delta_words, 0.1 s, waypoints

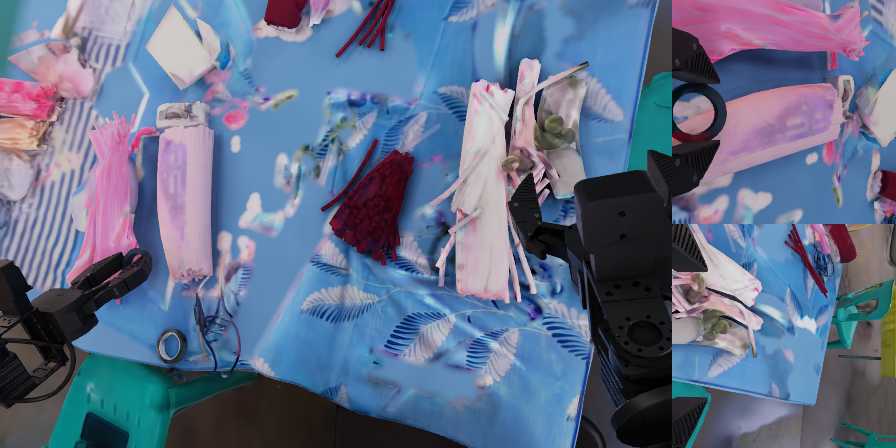R 47 565 179, -7 59 81, 100 1 8, 108. L -646 609 118, 6 77 63, 100 -1 -9, 54. Camera 720, -39 89 22, 92 40 0

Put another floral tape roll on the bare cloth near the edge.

L left 18 up 5 near 14 ccw 1 close 41
